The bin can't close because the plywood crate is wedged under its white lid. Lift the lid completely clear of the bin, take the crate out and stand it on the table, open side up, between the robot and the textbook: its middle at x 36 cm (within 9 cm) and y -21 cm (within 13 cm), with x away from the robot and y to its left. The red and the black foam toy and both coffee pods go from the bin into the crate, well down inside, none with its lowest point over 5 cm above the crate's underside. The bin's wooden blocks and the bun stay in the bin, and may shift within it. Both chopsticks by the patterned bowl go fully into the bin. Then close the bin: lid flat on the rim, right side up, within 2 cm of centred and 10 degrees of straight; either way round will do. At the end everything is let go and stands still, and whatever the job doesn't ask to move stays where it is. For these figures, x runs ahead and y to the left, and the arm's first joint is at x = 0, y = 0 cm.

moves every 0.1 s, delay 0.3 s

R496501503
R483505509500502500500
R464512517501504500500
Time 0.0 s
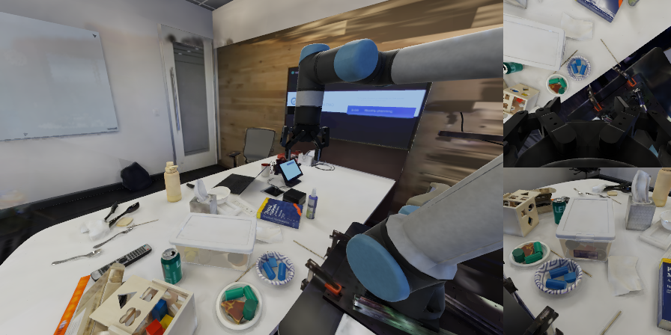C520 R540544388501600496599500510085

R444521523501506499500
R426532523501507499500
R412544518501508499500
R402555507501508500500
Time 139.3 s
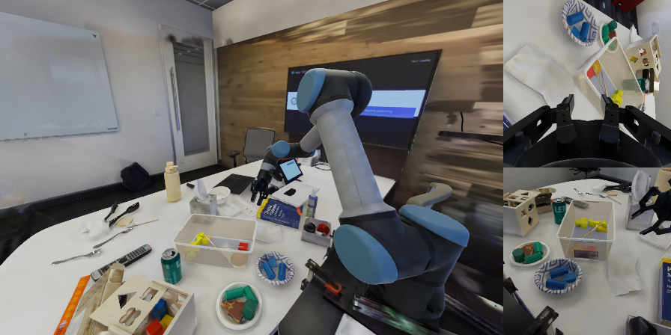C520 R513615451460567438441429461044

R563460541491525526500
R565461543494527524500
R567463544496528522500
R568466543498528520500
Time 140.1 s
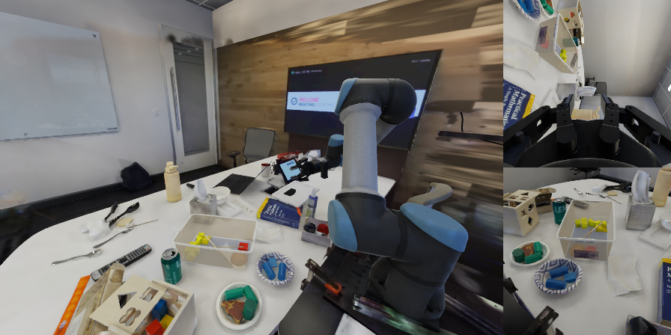C520 R558587478405516472484401499044

R546488519500517506500
R536492514500513504500
R522496509500508503500
R510500504500503501500
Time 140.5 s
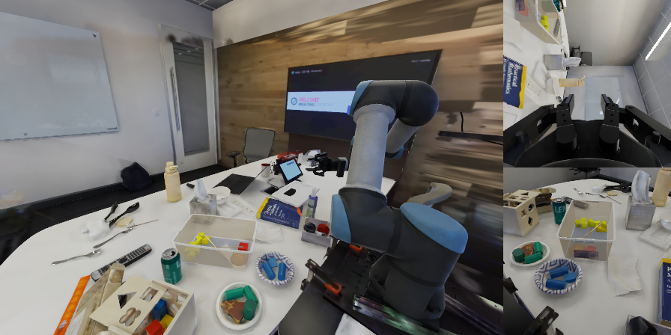C520 R580579488400503501497400500044

R502501501
hold
hold
hold
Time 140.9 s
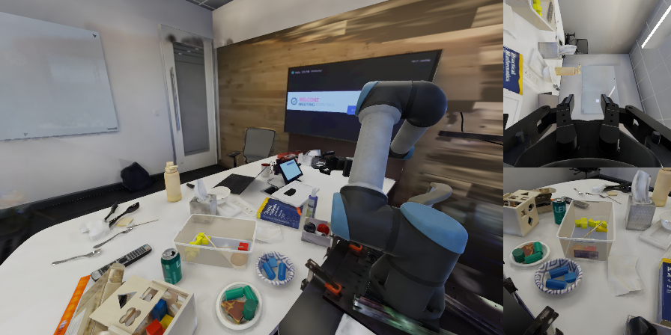C520 R587577491401500510500400500044

R500506502500502500500
R502520509500506500500
R504540519500513500500
R507559526499519501500
R509572529499525501500
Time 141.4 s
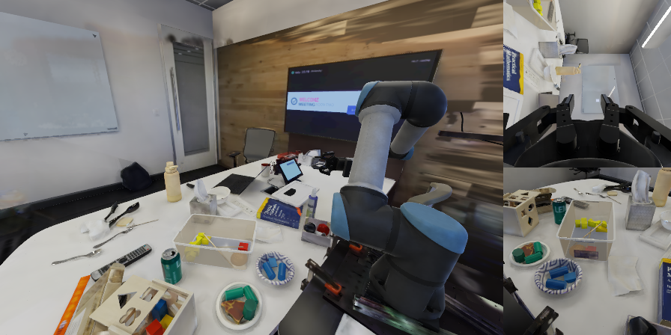C520 R588578492401500512500400500044

R513580528499528501500
R517582524500530500500
R521579518500530500500
R522572510500529500500
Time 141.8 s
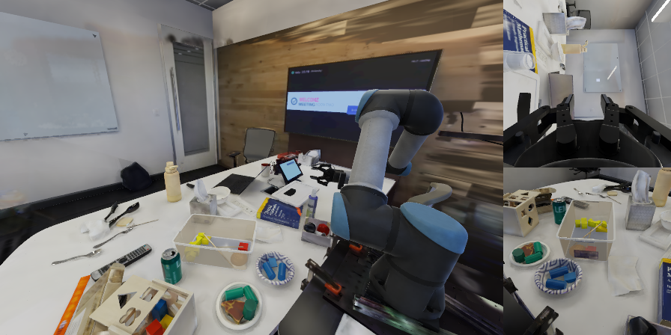C520 R590599501407500536500400500044

R523562503500527501500
R521551498499524500500
R517538496499518500500
R510524496499511500500
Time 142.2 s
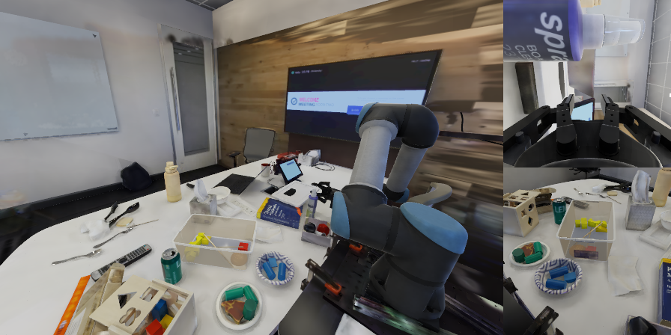C520 R598627508427500568500400500044

R505511497500505500500
R501504498
R500502498
hold
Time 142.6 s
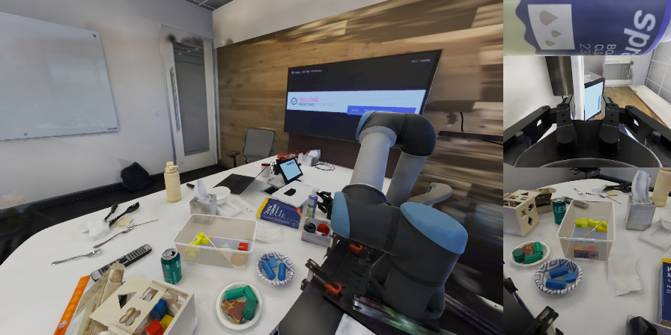C520 R603639507442500582500400500044

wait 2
R499501502
R495503508498500499500
R491505515495500497500
R486506518494500496500
R485505517494500496500
R488504512496499497500
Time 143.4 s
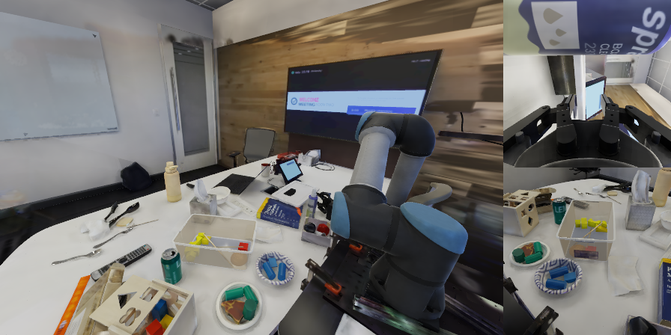C520 R603640508443502582499400502044

R493502506498499498500
R497501502
R497500501
R498499501
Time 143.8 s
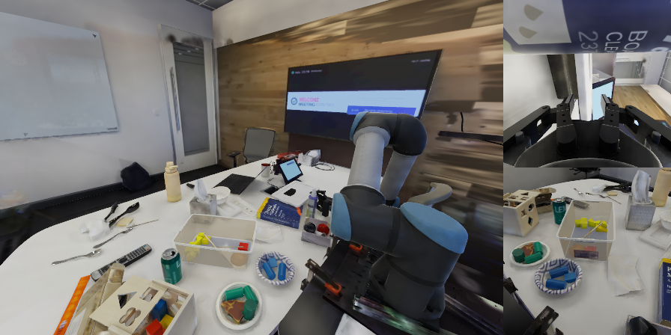C520 R599642513444510582495401509044

R498500500
R498500500
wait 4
R500499500500500500460
R500499500500500500460
R500499500500500500460
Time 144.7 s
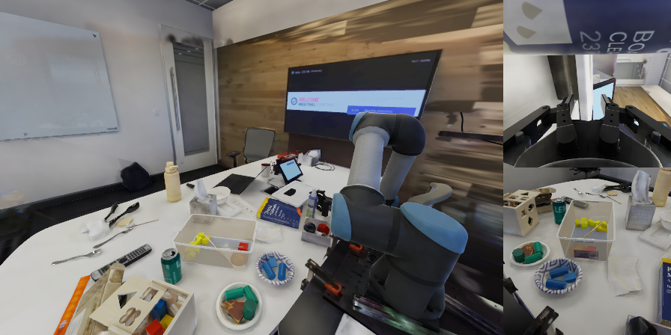C520 R598642514443510582494401509044

R500499500500500500471
R500499500500500500485
R500499501500500500488
R500499501500500500488
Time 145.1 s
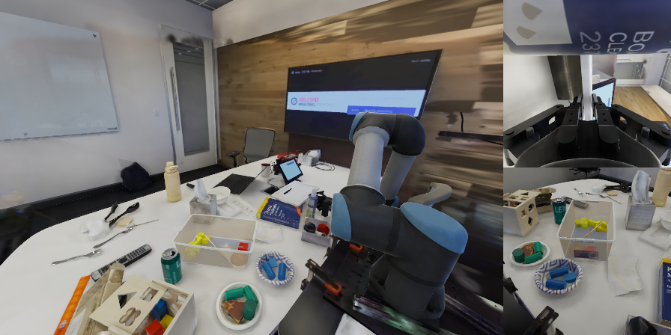C520 R598642514443510582494401509013

R500499500500500500489
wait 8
R501486502
R503449506503500502490
R504406506505500503490
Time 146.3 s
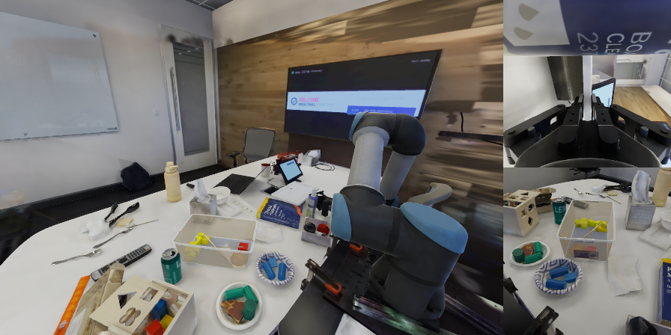C520 R598642514443510582494401509011

R502381502506500504490
R499386495506500504490
R498420493504500503490
R499463495
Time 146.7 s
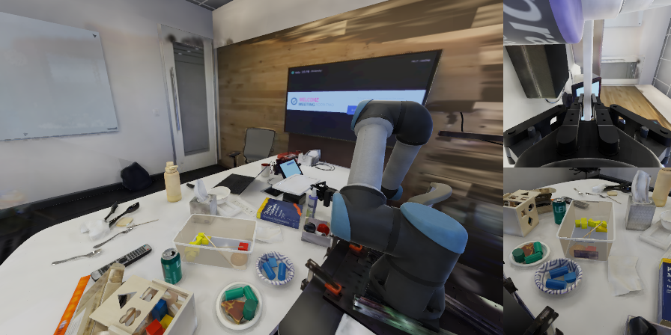C520 R599615515443505582497400504011

R501492499
hold
hold
hold
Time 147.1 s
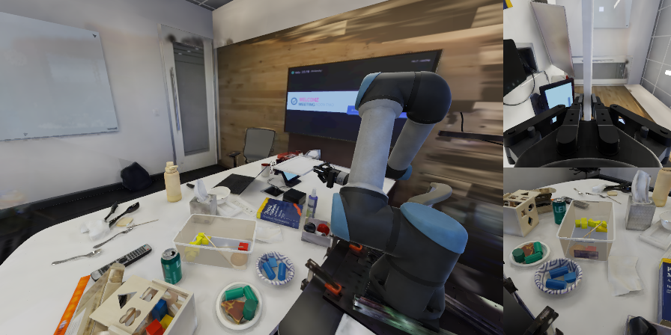C520 R598594514443500582500400500011

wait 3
R494501501500498500490
R475501502500492500490
R446500504500483500490
R417499502500473500490
R393498495500464500490
R376498483500458500490
R364498468500453500490
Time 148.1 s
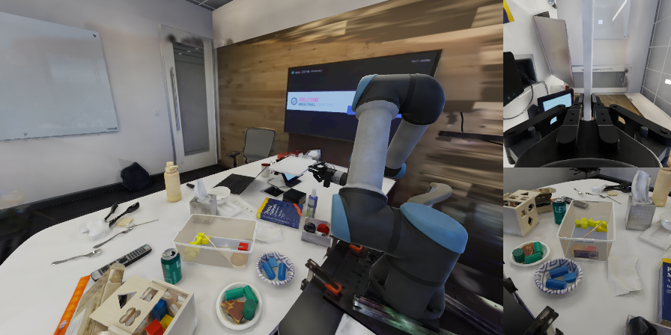C520 R587594515432500574500400500011

R361497451499449500490
R364496434499446500490
R374495419499445500490
R388494409500446500490
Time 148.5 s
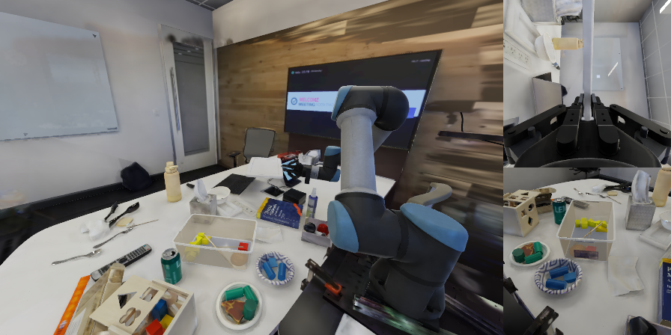C520 R536592506402500520500400500011

R405495404500447500490
R423495405500450500490
R440495410499454500490
R455495420499460500490
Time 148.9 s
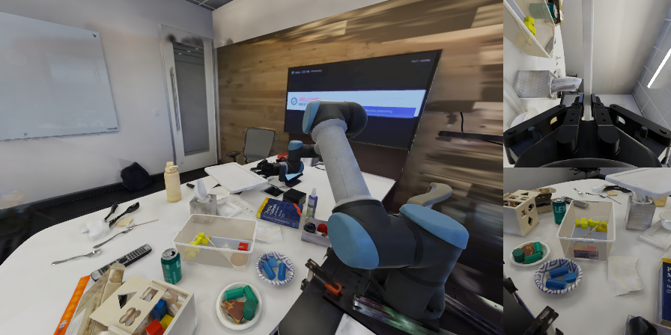C520 R497590479408500460500400500011

R468497434499467500490
R479498450500475500490
R488499469500485500490
R494500485500493500490
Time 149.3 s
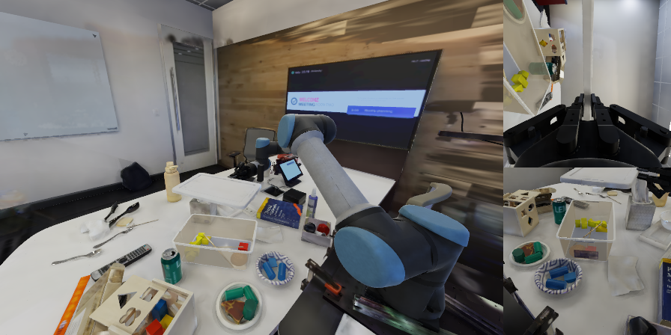C520 R476588448444500417500400500010

R497501496
R498501498
R498501498
R498501498
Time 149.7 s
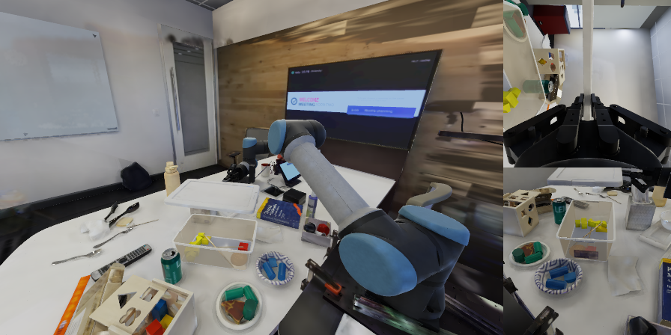C520 R472587438460500408500400500010

R498501498
R499501498
hold
hold
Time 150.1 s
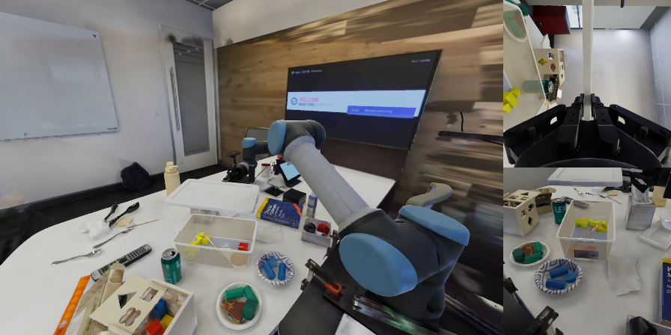C520 R472587438460500408500400500010

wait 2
R500511501
R499539502503500500490
R499573502505500499490
R500593501506500499490
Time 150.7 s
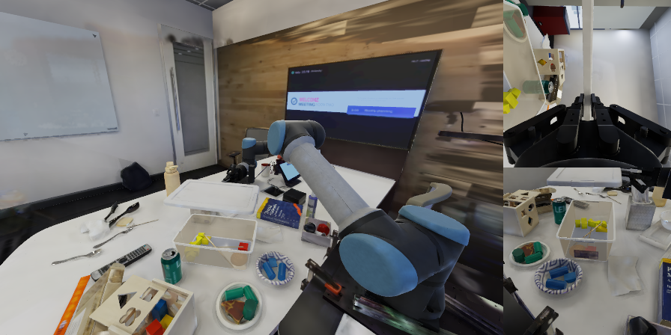C520 R472588438460500408500400500010

R501591498505500499490
R501565497504500499490
R501532498
R501508499
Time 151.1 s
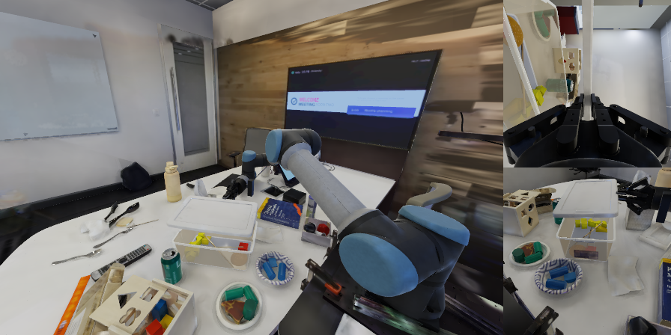C520 R471613439460506408499400494010

R501502499
hold
hold
hold
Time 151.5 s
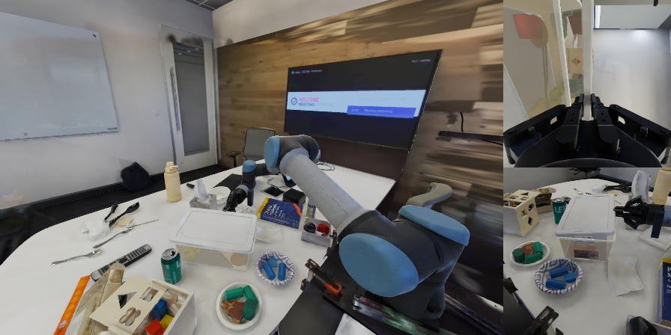C520 R471625438460509409499400491010

R502500501
R504500503500499500490
R504500504
R503500503
R502500502
R502500502
R501500502
R501500502
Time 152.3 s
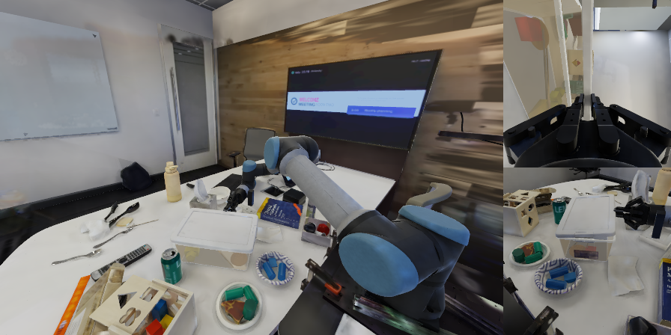C520 R472625438461509408499400491010

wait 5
R500500501500499500514
R500500500500499500512
R500500500500499500512
hold
hold
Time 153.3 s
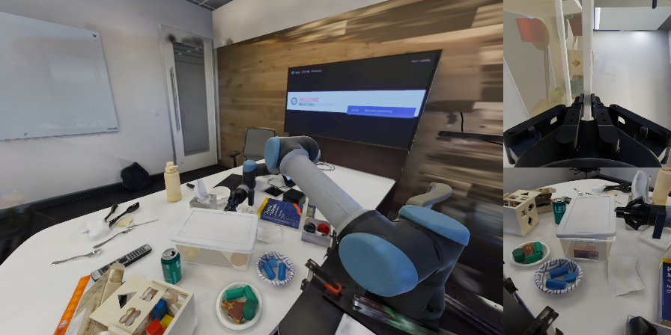C520 R473625439461509408499400491014

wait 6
R500500499507500499500
R500500498514500498500
R499499498520500498500
R499498499520500498500
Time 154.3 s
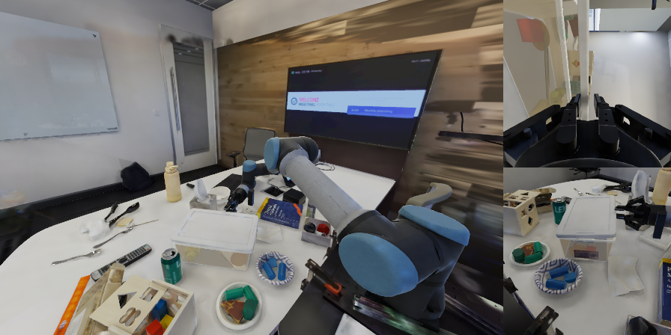C520 R473625439462509408499400490022

R499497499520500498500
R500497499520500498500
R500497503514500499500
R501497507507500499500
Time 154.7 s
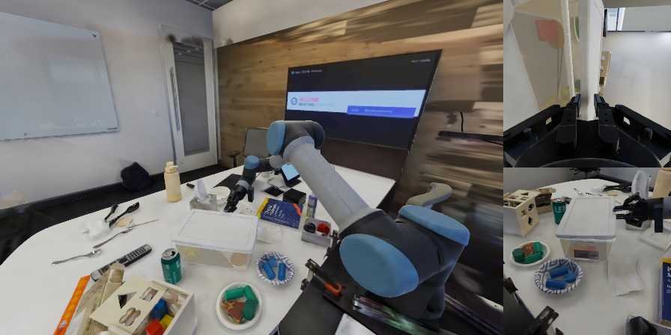C520 R473626438463531413496405468022

R500497509
R501497508
R502497508
R503497508
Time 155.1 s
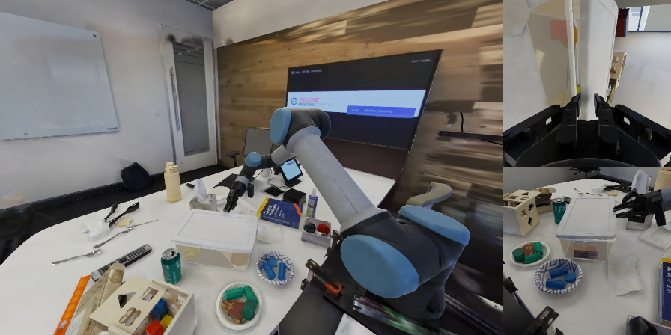C520 R472625439464545418494411454022

R502498508
R502497510
R503495512
R504493513
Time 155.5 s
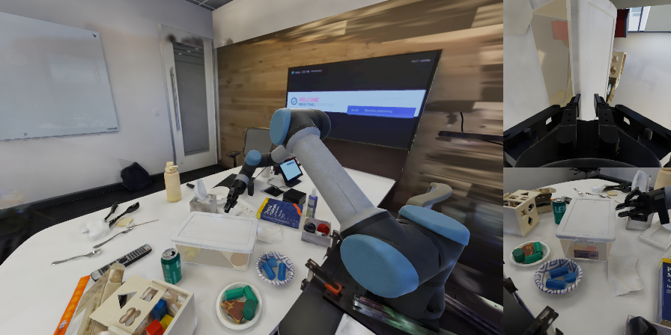C520 R473624441464545418494412454022

R503493513
R503496509
R502499505
R502501502
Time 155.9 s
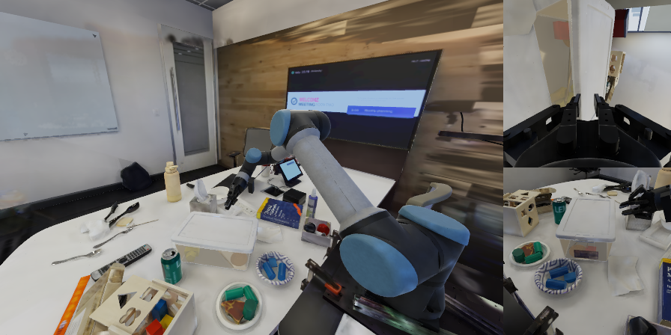C520 R473622445464545418494412454022

R502501502
R502501502
hold
hold
hold
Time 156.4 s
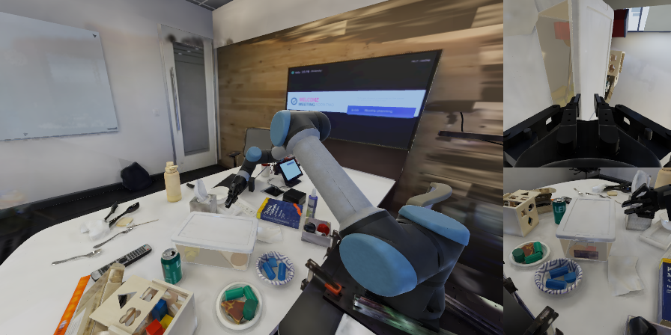C520 R473621447464545418494412454022

hold
R500495502500501500540
R501490504500500500540
R501485505500500500540
R500483506501500500540
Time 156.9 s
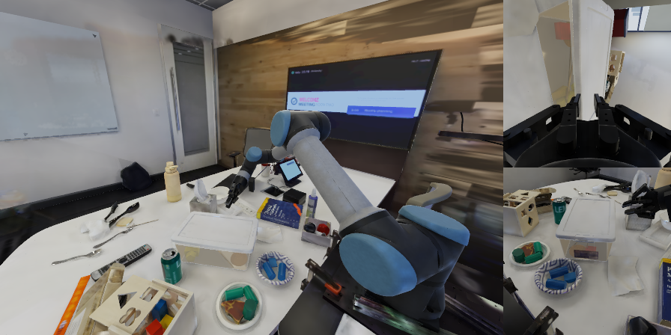C520 R474621447463545418494411454022

R500482506501500500539
R500481507501500501527
R500486505501500501516
R500491503
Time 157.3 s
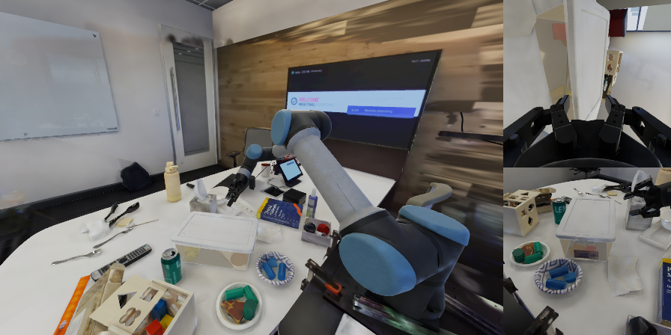C520 R474617448463545418493411454069

R499494502
R499494502
R499495502
R499495501
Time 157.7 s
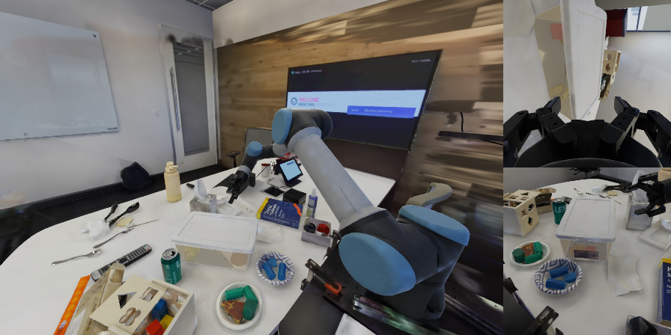C520 R474615449463545419494411454085

R499496501
R499497501
R500499500
hold
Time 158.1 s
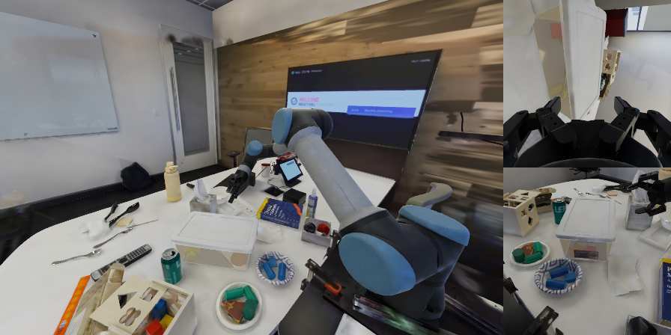C520 R474614450463545419494412453085

hold
hold
hold
hold
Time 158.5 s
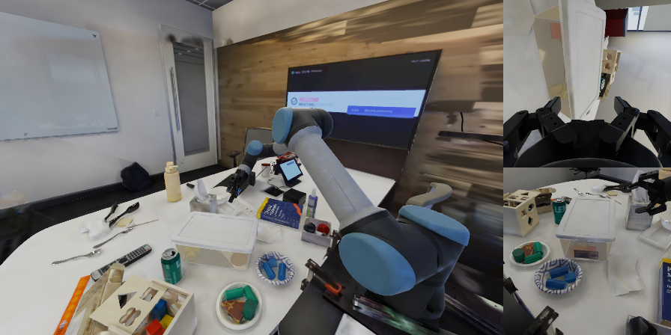C520 R474613450463545419494412453085

hold
hold
hold
hold
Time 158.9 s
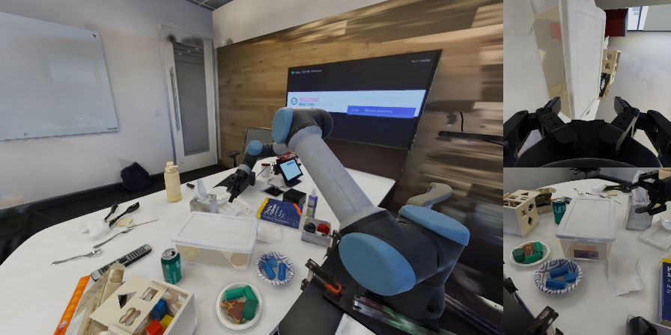C520 R474613450463545419494412453085

hold
hold
hold
hold
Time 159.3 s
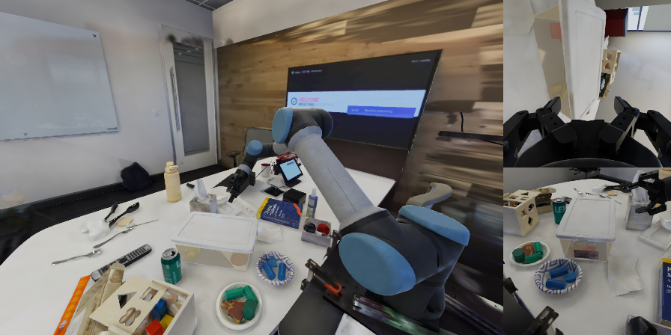C520 R474613450463545419494412453085

done
